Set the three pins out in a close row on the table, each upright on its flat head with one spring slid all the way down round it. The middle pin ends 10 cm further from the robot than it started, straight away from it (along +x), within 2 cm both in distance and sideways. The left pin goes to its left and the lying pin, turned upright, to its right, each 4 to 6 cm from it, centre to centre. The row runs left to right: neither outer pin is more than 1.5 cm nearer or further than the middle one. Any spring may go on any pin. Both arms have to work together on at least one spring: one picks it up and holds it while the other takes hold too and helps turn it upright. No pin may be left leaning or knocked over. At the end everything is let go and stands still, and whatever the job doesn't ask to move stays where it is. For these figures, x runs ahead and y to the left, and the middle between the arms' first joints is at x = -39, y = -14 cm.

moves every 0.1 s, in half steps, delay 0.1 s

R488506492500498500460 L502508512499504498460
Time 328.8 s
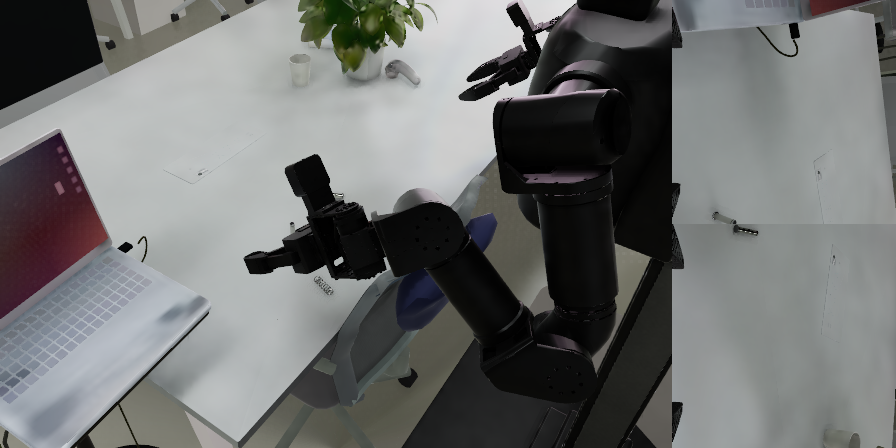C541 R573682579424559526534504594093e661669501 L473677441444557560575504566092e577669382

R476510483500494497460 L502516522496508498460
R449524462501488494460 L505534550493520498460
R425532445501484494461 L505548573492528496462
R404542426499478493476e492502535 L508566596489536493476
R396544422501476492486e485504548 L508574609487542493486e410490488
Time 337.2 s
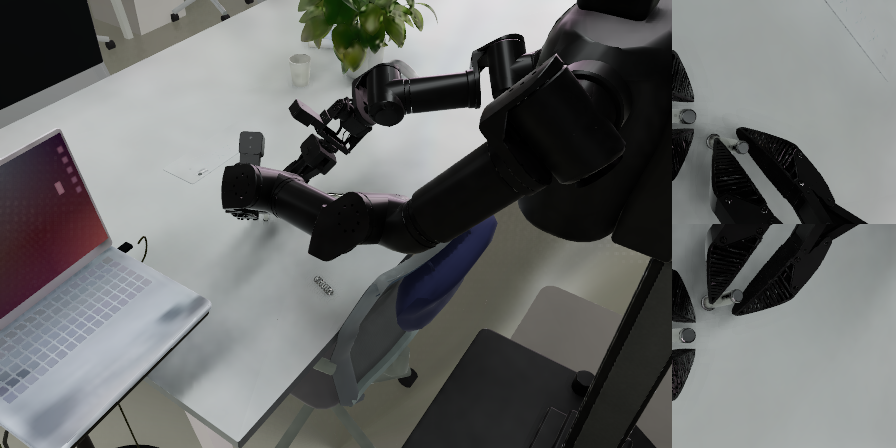C541 R466727536432570481474500596019e590648537 L461727527506571570600500492018e519652428

R513486503 L498482481
R520480502499502498500 L499476473
R536476507499508496500 L503460472498508507513
R552476510499512493500e549510538 L510452471494516512513
R574488515500520487513e558516533 L519444479490528523510
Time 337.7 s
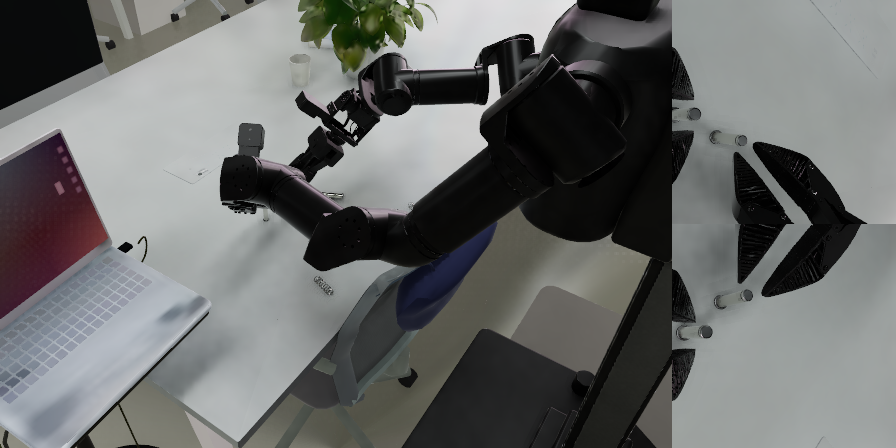C541 R472723538433572484478501598019e596651541 L461719523507572569599503488025e518653422

R590498520502526483513 L527442486487536531500
R601510516499532480510 L538440493485544535500
R606518523498538478500 L539436497485550538500
R592518518499534483500 L537432498485554538500
R573516511497528487500 L537434498483554537500
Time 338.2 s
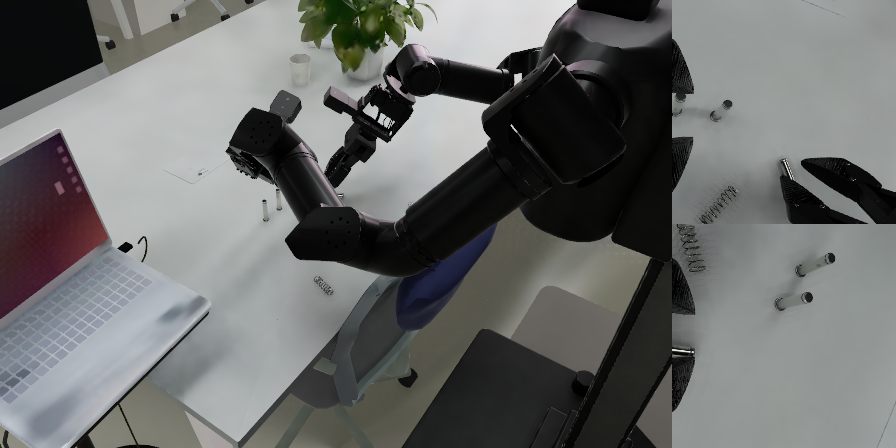C541 R497725545445584504506500600032e609657542 L470704521508581558583526451031e513649413

R547512504498520491500 L536434497482556535500
R530508502499512496500 L537434498482558532500
R513502497e511500507 L533432499483558529500
R506502498e507492518 L532432498484558528500
R501502504 L530432499484558525500
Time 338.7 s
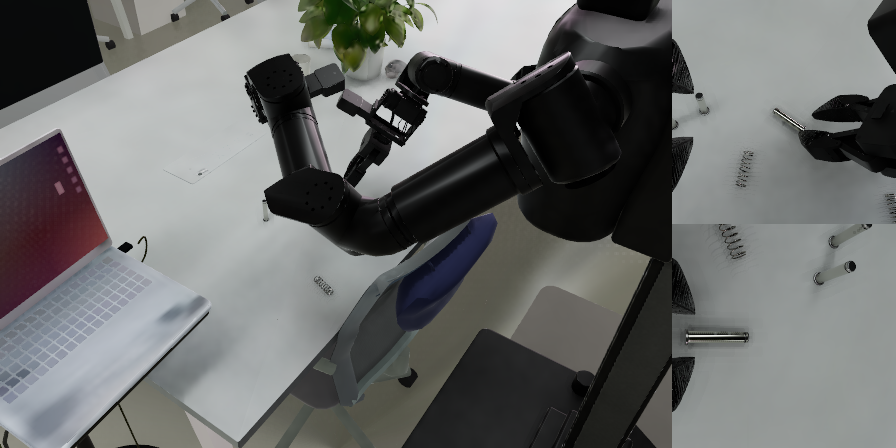C541 R506727546451586509519500598032e613662538 L481687521509591540537534414031e505638415

L532434498485558523500
L528446503487554518500
Re503490516 L527462504487548516500
Re504488520 L519486505490534510500
R502500506 L513502507495524507500e492468522
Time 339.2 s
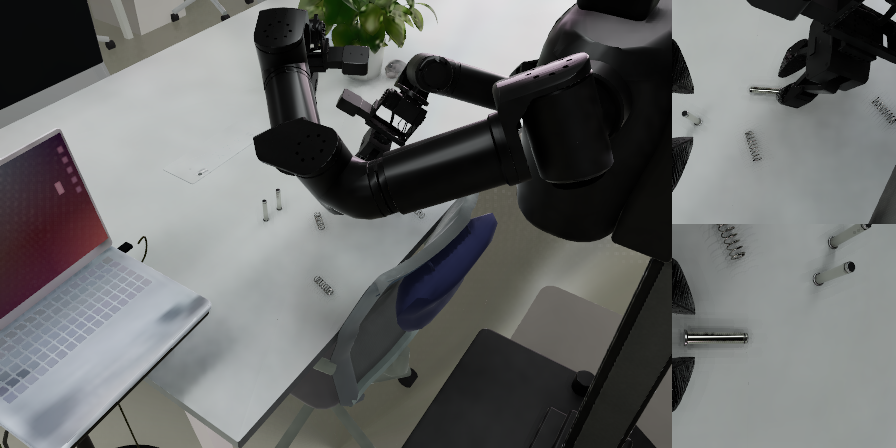C541 R506727546451586509519500598032e614661540 L489674521509597524487525404031e501627423

R502500499 L505516503495512504500e492474509
L497518500
L496514498
Re501492514 L497506500
Re500492513
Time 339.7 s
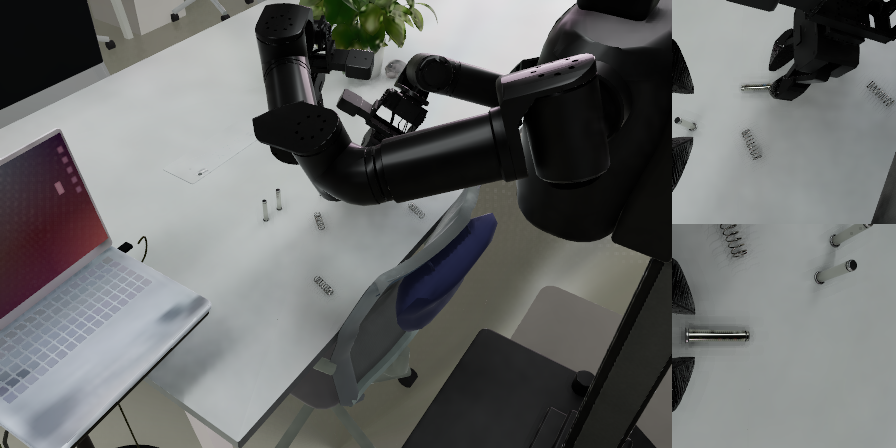C541 R506727546451587509519500598032e614660541 L491676522508597521478522405031e500623426

R501500504
hold
hold
hold
hold
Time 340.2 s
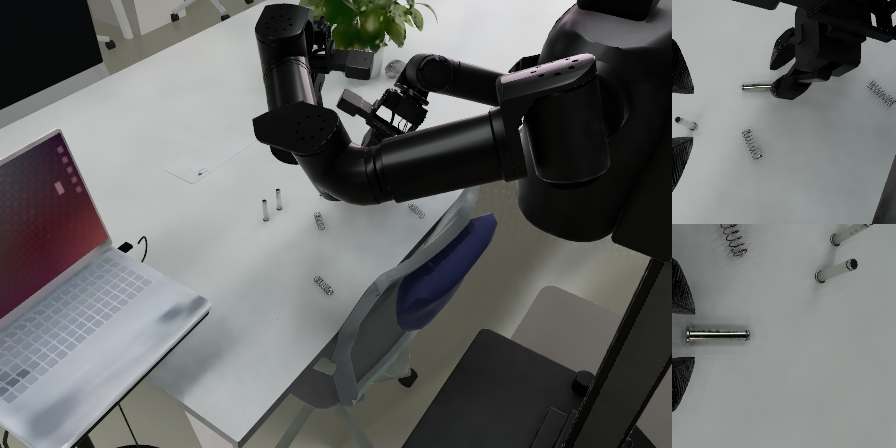C541 R506727546451587510519500598032e614659542 L490677522508597521479522405031e500623426

hold
hold
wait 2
R497506500
R494510499
R489522499
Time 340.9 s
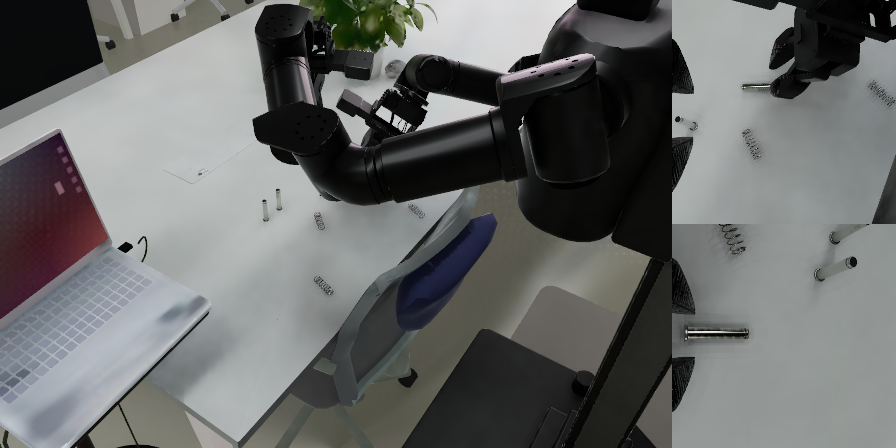C541 R506728547451587510519499598032e614659543 L490677522508597521479522405031e500623426

R483530498
R483532498
R484530500
R489520499
R495512497
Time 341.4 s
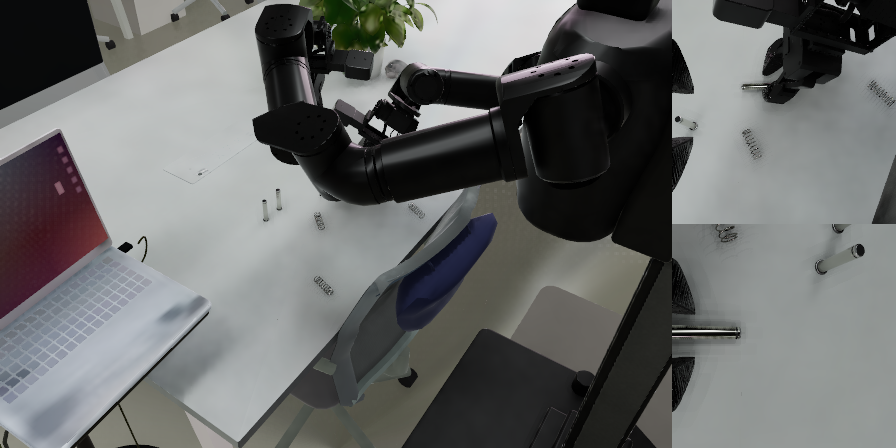C541 R502734547451586510519499598032e611659542 L490677522508597521479522405031e500623426

R495504497498498501469e495492509
R496500495498498501469e498492510
R501502502502498499478
R502502499499500498491
R502502499499500498491
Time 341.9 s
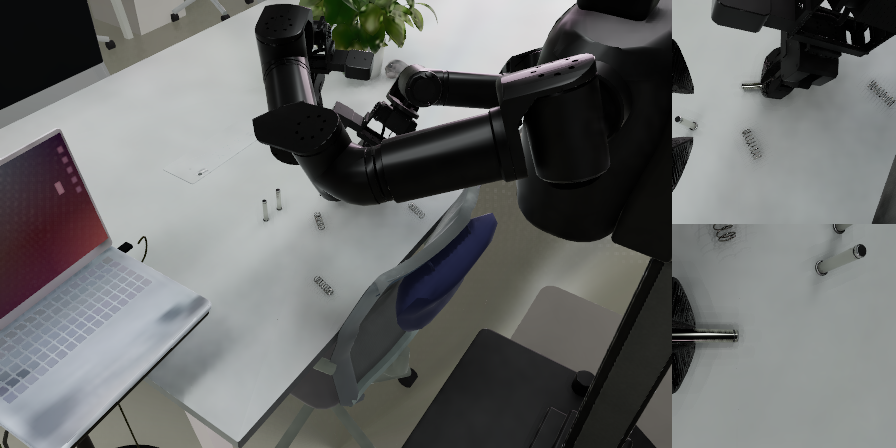C541 R501735547450586509518500598011e610657543 L490677522508597521479522405031e500623426

R502502499500500500490
hold
hold
hold
R502496499
R502492499
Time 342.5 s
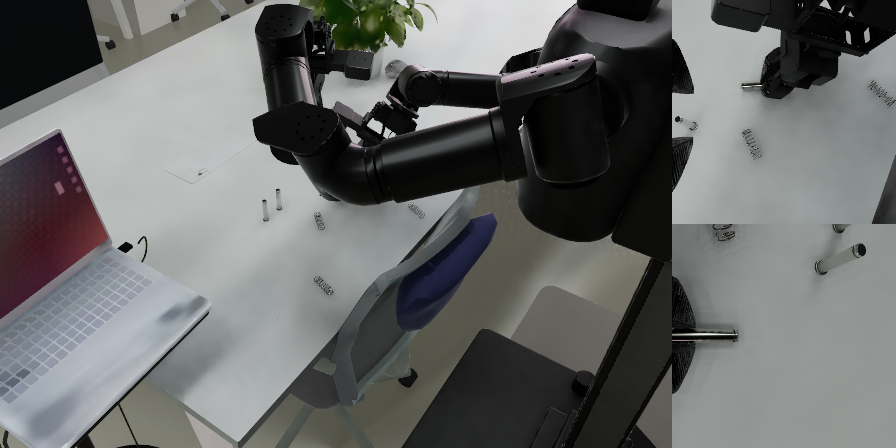C541 R501735547450586509518500598011e610657543 L490677522508597521479522405031e500623426

R498472494500500503490
R494456492501498507490
R488430479502496519490
R489416470504496525490
R487398452505496535490
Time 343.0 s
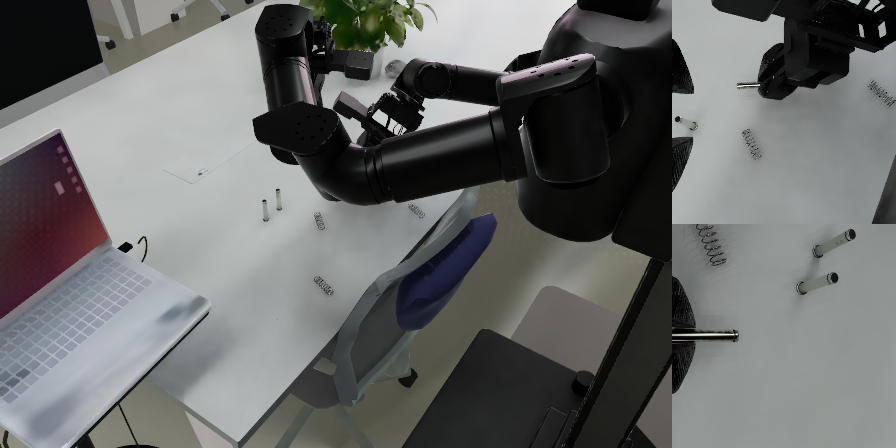C541 R501725543444582509516500599011e615659544 L490677522508597521479522405031e500623426

R483386441504494540490
R487388436504492543490
R487390439506492542490
R492412442505494535490e544518478
R493426449503494529490e531518475
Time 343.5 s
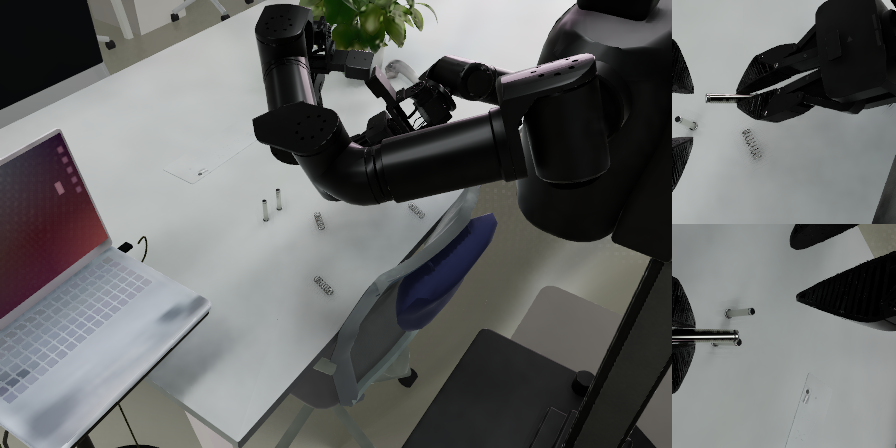C541 R496697530418557509511500599011e629662543 L490677522508597521479522405031e500623426

R496452467499496518490
R496468483502498512490
R498486494
R499494496
R498496501
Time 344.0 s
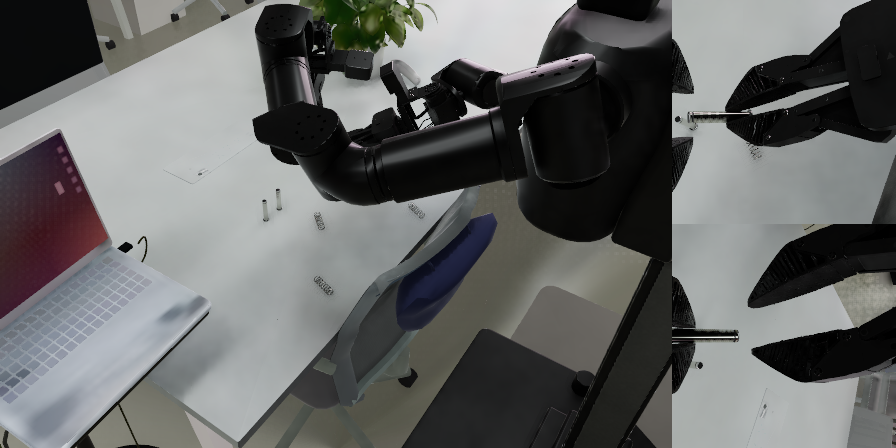C541 R495689523412547507508500600011e633665540 L490677522508597521479522405031e500623426

R498496501
R500496503
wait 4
L501506502
L501512502
L503528503
L502538506
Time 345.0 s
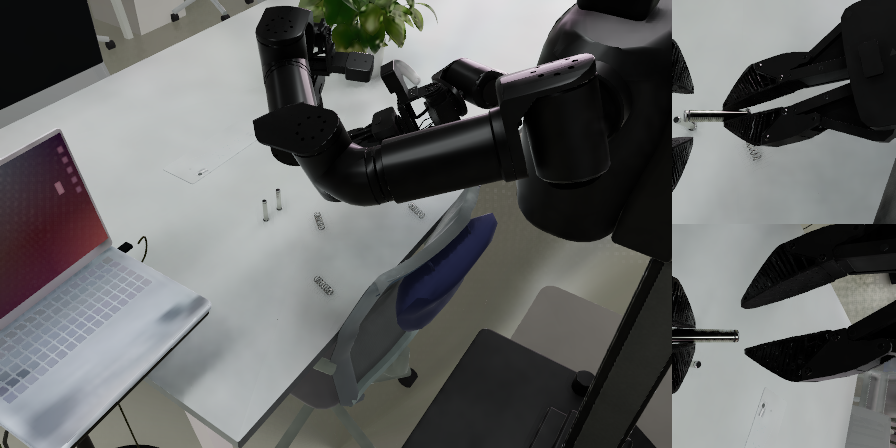C541 R495688524412547507508500600011e633664540 L490678522508597521479523405031e501624426

L503542507
L503536507
L504524505e500498503
L501516502e497494500
L496504498500500500469
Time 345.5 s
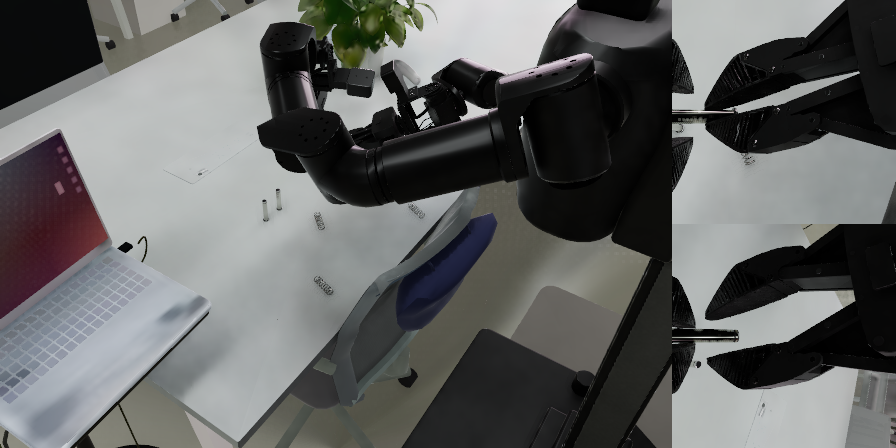C541 R495688524412547507508500600011e633664540 L492687524509597521478522405031e502626428

L496500498500498500469
L497496500500498500478
L497496500500500500491
L497498500500500500491
L497498500500500500491
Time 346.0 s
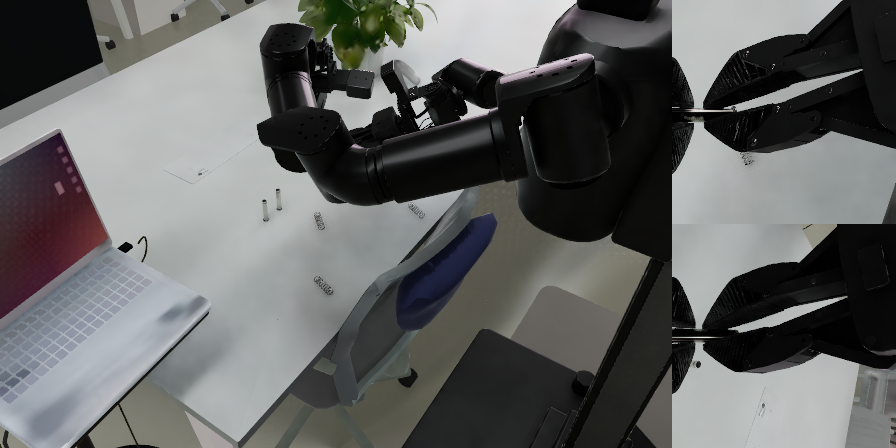C541 R495688524412547507508500600011e633664540 L492688524509597521479522405010e501625428

L497498500
L497498500
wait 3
R500502500500500500514
R500502500500500500510
R502502499500500500508
hold
hold
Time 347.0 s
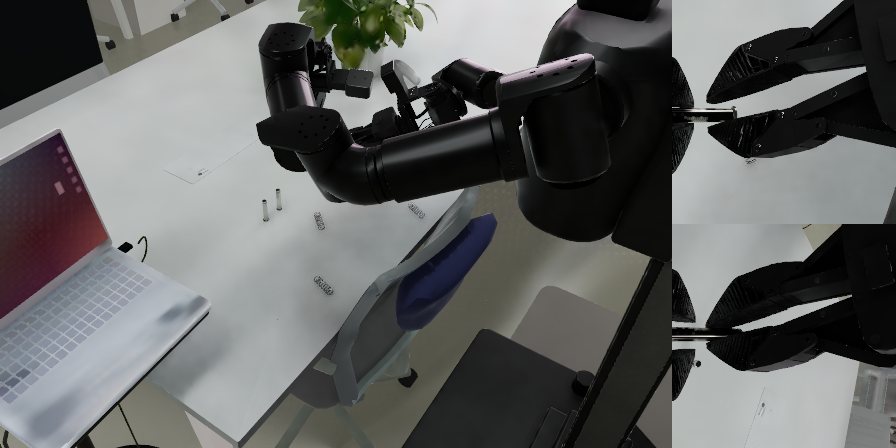C541 R495688524412546507508500600019e633664540 L491687524509597521479522405010e501625428

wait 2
R507496499
R514492499
R530484499
R544478500
R552494517501498494513 L498506504502500506491
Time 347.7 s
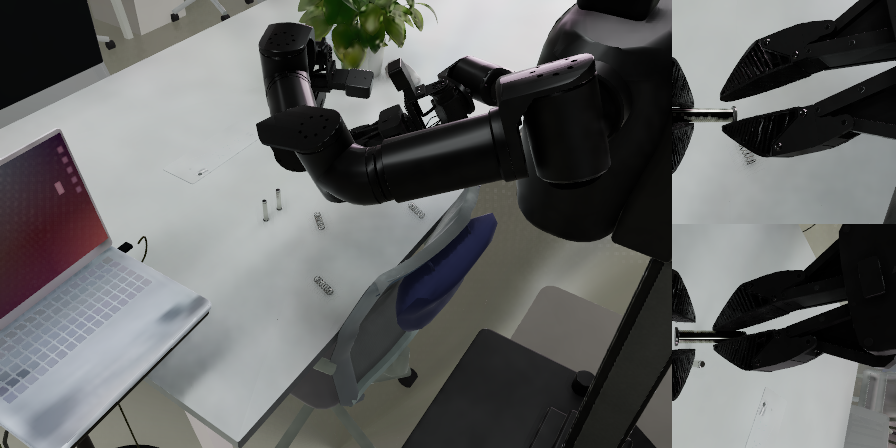C541 R500686523412546507508500600019e637663541 L491687524509597521479522405010e501625427

R555512533500494490513 L493512508505502509491
R549544563500488484510 L488530517509508521491
R545568582501484479500 L482544525512510531491
R540576594502486477500e525462541 L485556530513512538491
R532566587501488482500e515470531 L481562534514512546491
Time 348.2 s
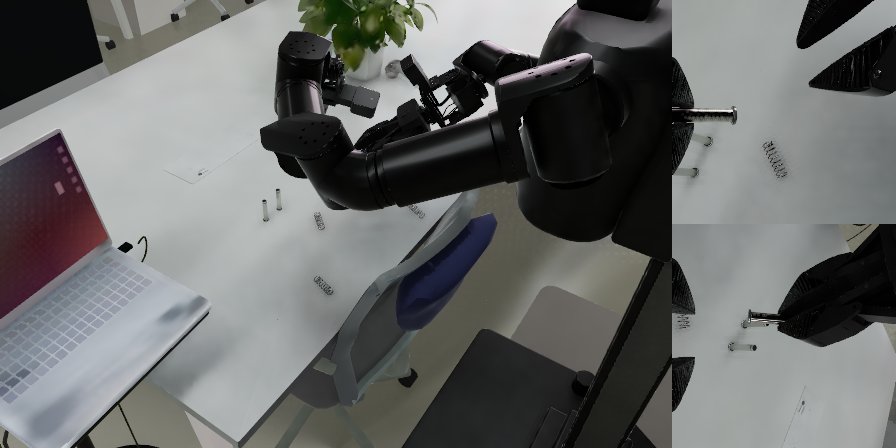C541 R513696534418558498497500600032e647656550 L486693529491595529470526408010e502628426

R523548564500492487500 L482566535512512547491
R514530543502496493500 L485568535511514545491
R505512516 L488568536508512545491
R502504506 L485568535506510546491
L486570537505510547491
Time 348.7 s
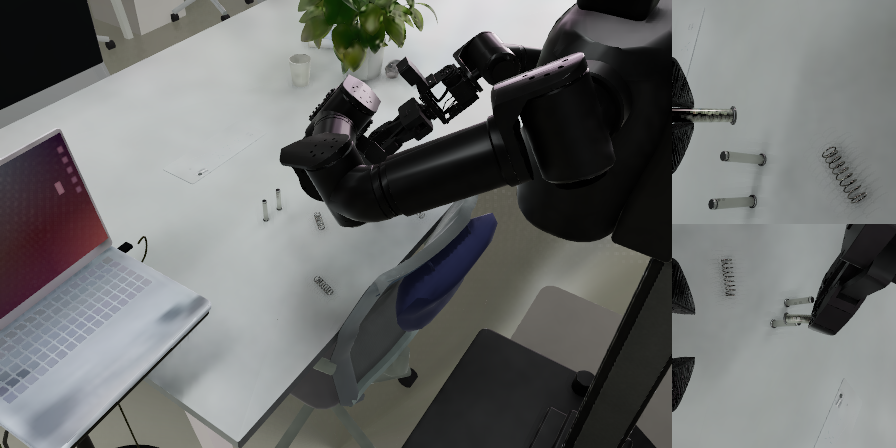C541 R517705546424564493492500600032e649652555 L478707539455578542451518415010e507636428

L486572534503508549491
L491566528501506540491
L494562521500504531491
L494540512499502518491
L502528506499502508491
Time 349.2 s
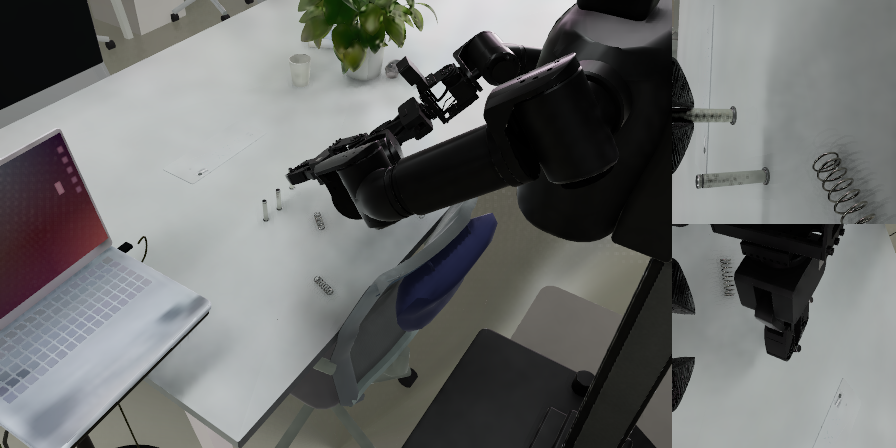C541 R517705546423564493491500600032e649652555 L473721547432556548443502418010e518646438

L498510504
L501504502
hold
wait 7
L503504497
L508508494
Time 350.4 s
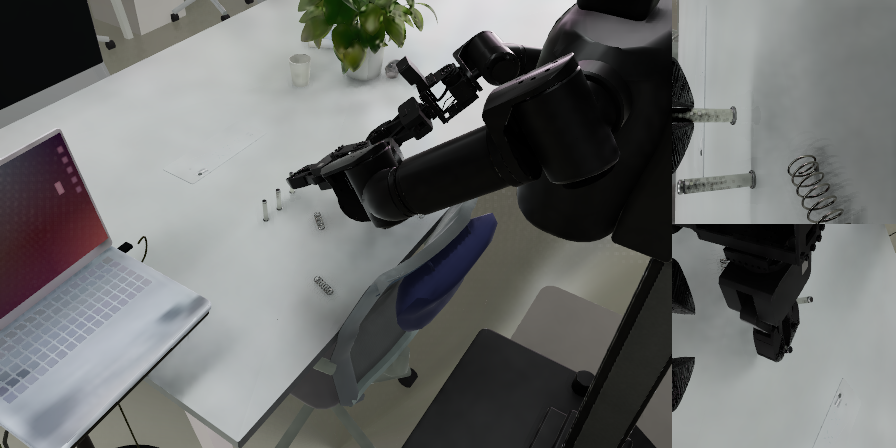C541 R517705546423564493491500600032e649652555 L473723548431554548442500418010e521648440

L511516491
L511520491
L505518493
L503512497
L499506498
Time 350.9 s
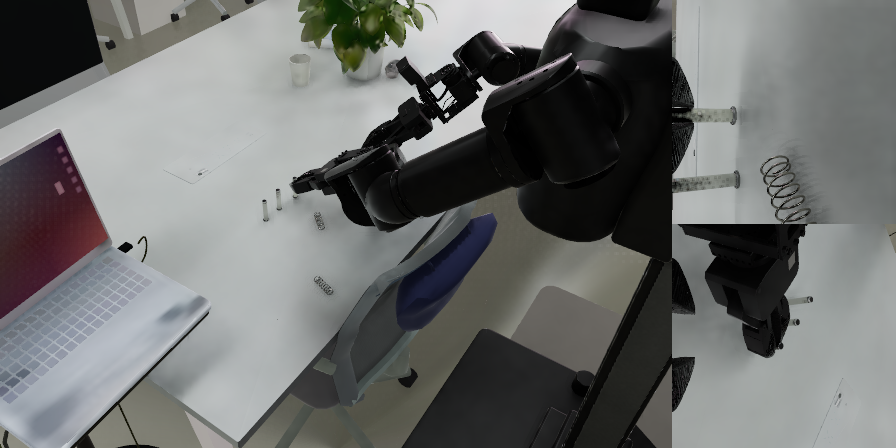C541 R517705546423564493491500600032e649652555 L475726546431554548442500418010e522649439

hold
L502502499500500500514
L502502499500500500510
L502504499499500498508
hold
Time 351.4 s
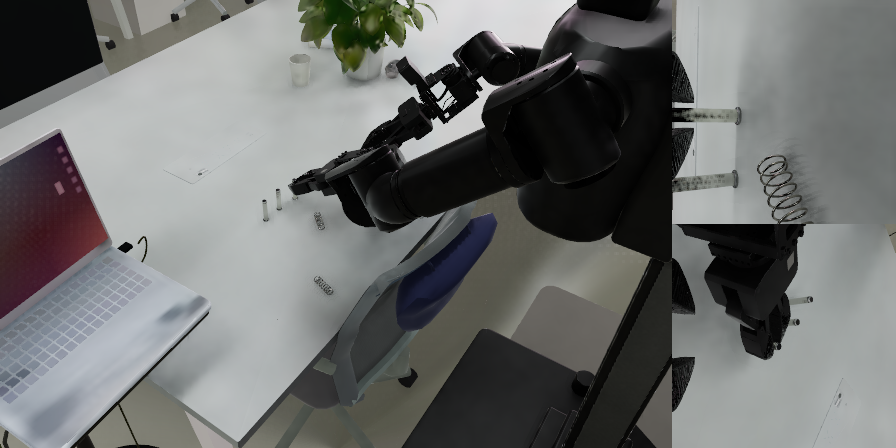C541 R517705546423564493491500600032e649652555 L475727546431554548443500418018e522649439

hold
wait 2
R499498498504496502500 L502496499
R499494496507494502500 L505492496
R497486490516486507500 L511482488
R494478487526480513500 L515476483
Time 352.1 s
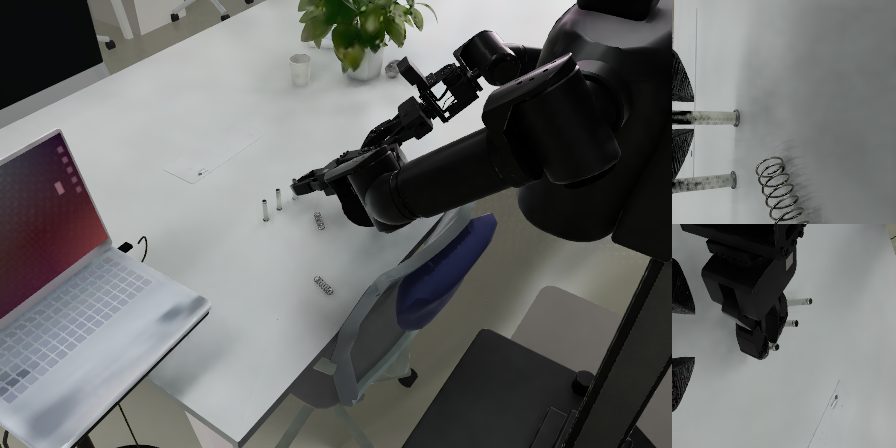C541 R517703546422563493488496599032e649651556 L477726546432555548443500418019e521649438

R495474481535472515500 L522476464493502495500
R493468475542468517500 L527476445487504490500
R493464472548466521500 L524480419478508482513
R493464469550466521500 L523488404473510476513
R495466471552468520500 L515492385466512471510
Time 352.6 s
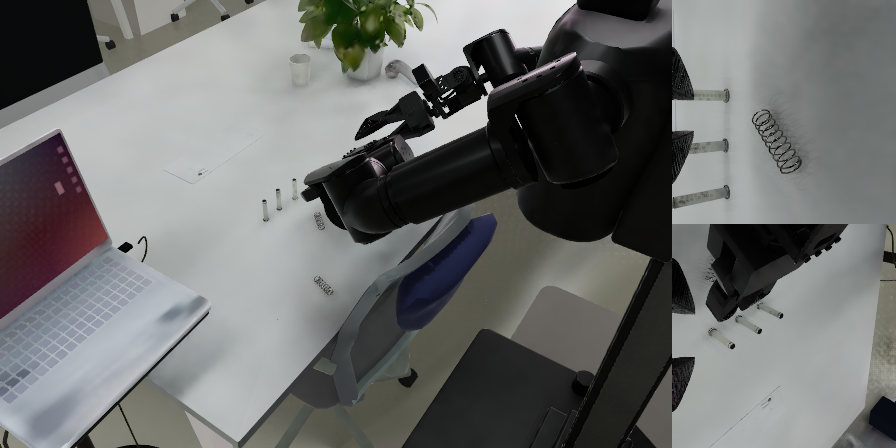C541 R514695543415552494470461587032e652645560 L484723534438566544440497420022e512644428

R493464469552468523500 L515498372461514465500
R493464469553470521500e505490506 L510496369461516465500
R493466472555474520500e503494503 L508496370464516465500e472448443
R492462471554476523500 L508498370465516464500e481456454
R493464472554476523500 L506502374467516462500
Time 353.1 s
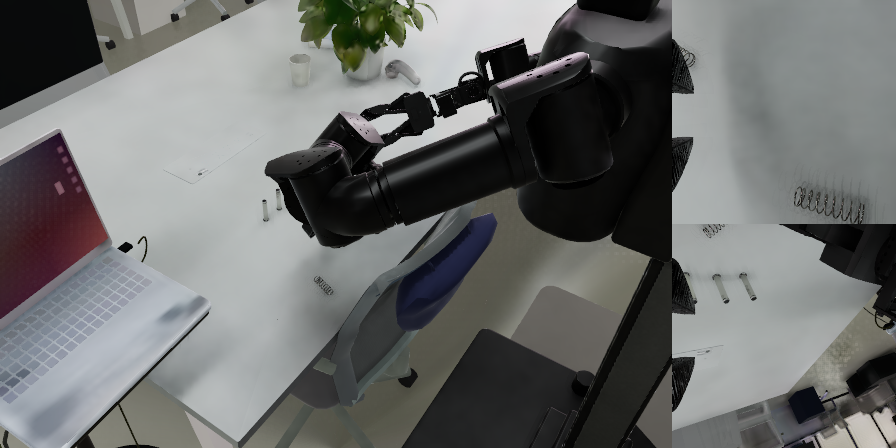C541 R511684536407536493465416541032e653641563 L492725498474595519426493433031e501629410

R490462472557480523500 L501500393472512469500
R490464475557482523500 L498502412478510476500
R482472471546484519500 L499502442486506483500
R474480477540488514500 L495502463490502490500
R471486483529494510500 L497500484
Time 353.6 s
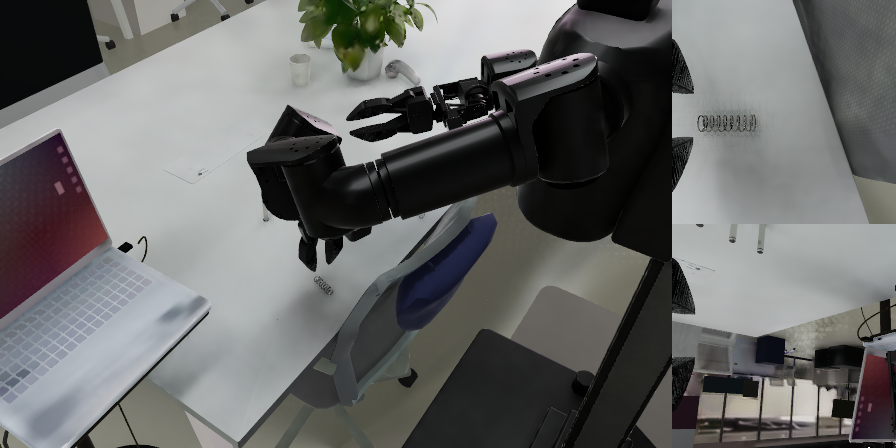C541 R508675531403522492479402495032e650640565 L494725476498600502419500442031e498623407

R469492487519496508500 L499500496
R474500490508496504500
R481502495
R490502498
R497500497e502510493
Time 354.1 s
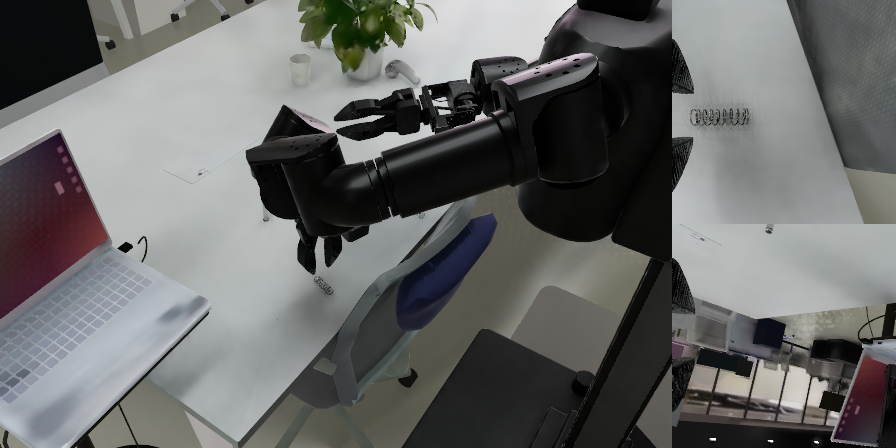C541 R501673529402517491485403479032e644643564 L494725474500600500418500442031e498622407

R502502496e503508495
R500502497
R500502497
hold
hold
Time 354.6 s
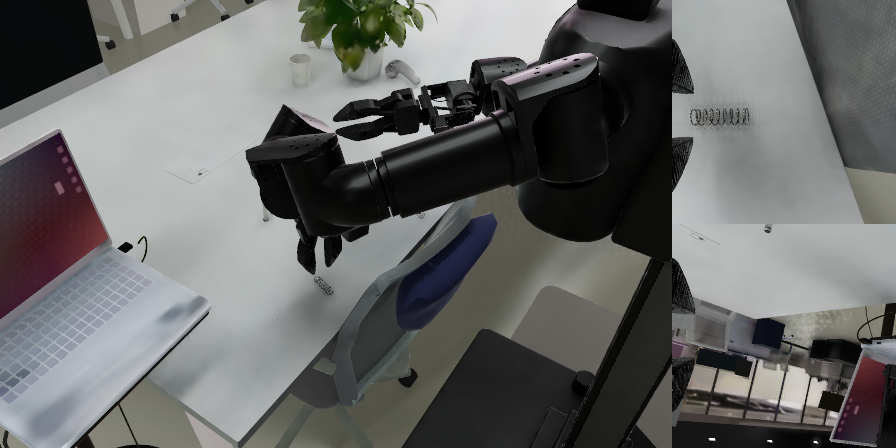C541 R501673529402517491485403479032e644644563 L494725474500600500418500442031e498623407

hold
L500506500
L500512500500498500500
L499528498500496500500
L500540497500494500500
L502542496
L503538497
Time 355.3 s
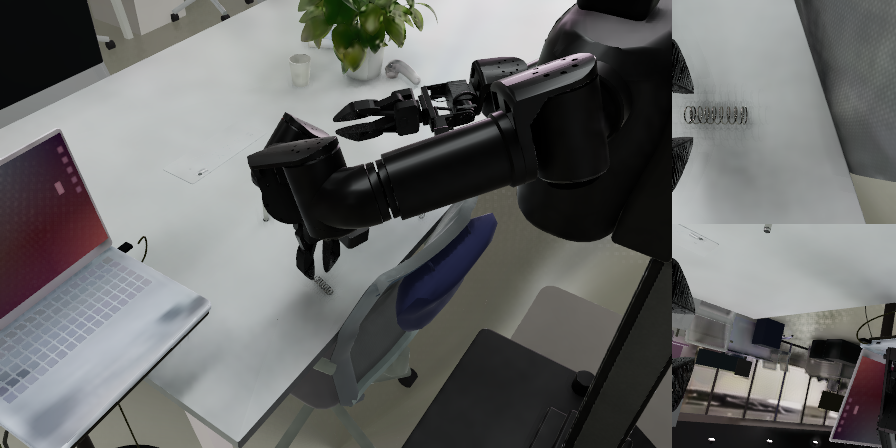C541 R501673529402517491485403479032e644644563 L493731474500600500420500440031e499624408

L502526499
L503518497
L502510499500500500469
L503506497500500500469
L502502499500500500478
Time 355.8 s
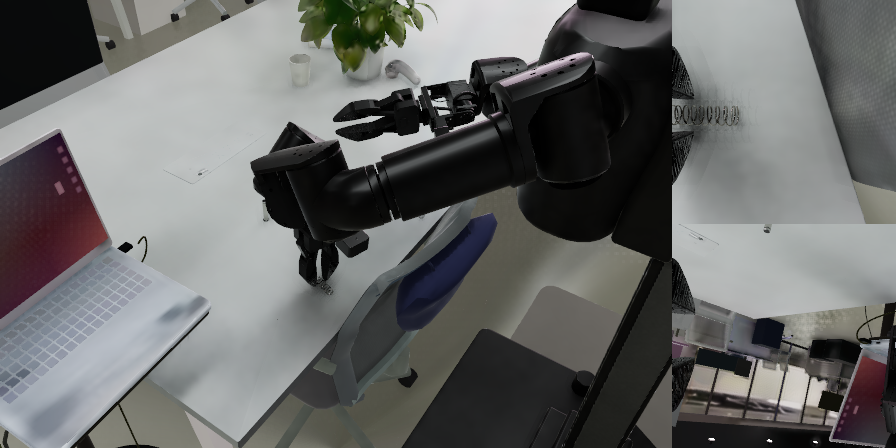C541 R501673529402517491485403479032e644644563 L493735474500600500420500440018e500627409

L502502499500500500487
L500502497500498500487
L500502497500498500487
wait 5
L502496499
L502488499
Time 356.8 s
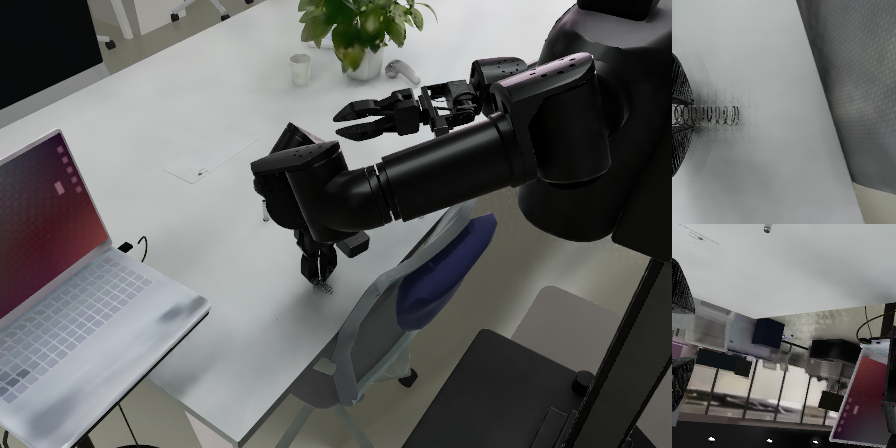C541 R501673529402517491485403479032e644644563 L493735474500600500421500439014e500626409

L501470507500494500490
L495454517503488500490
L489444534508476501490
L489442540510464502490
L492442548511456501490
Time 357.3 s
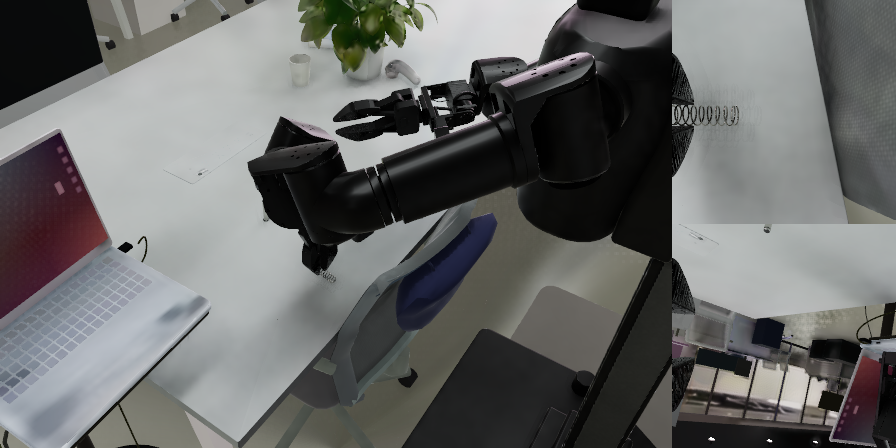C541 R501673529402517491485403479032e644644563 L493727477500600502430501429014e499625406

L496446549513452500490
L496448549512450498490
L499446550512450498490
L497446551513450497490
L500446551513452494490
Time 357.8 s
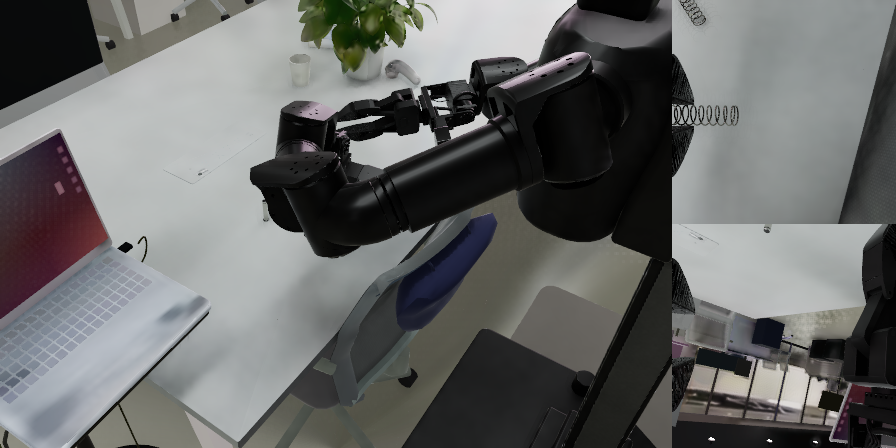C541 R501673529402517491485403479032e644644563 L492714489498599510469509405014e500626401

L499446550513452494490e508522501
L500444551513452494490e508524507
L503446554515452493490
L501444556514452492490
L503444554514452492490
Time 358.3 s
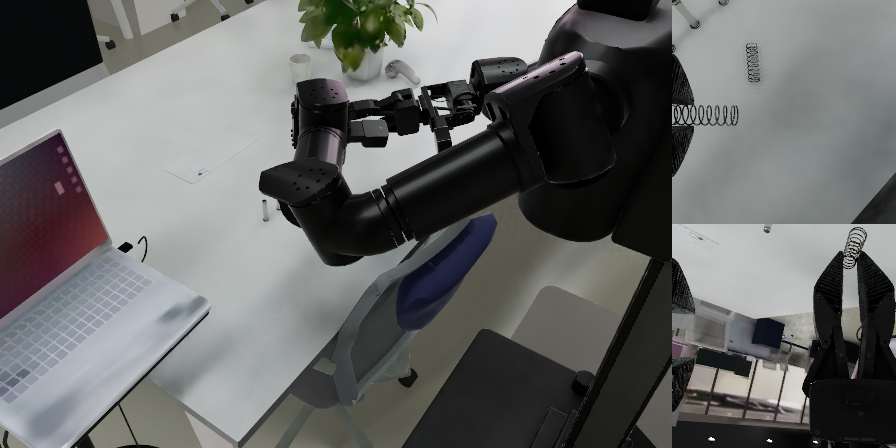C541 R501673529402517491485403479032e644644563 L491702500496598519515519403014e501630402

L501444556515452490490
L503444554515454490490
L501444556514454489490
L502442557516454487490
L498442555516454487490
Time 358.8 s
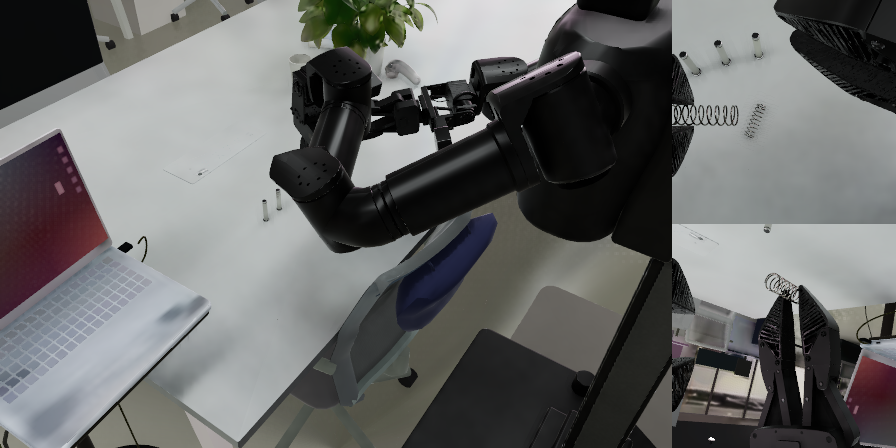C541 R501673529402517491485403479032e644644563 L490690511495596527558525423014e503633412

L497444551514458489490
L498448548512462490490
L498460535509474492490
L497472525507484497490
L496484514504492499490
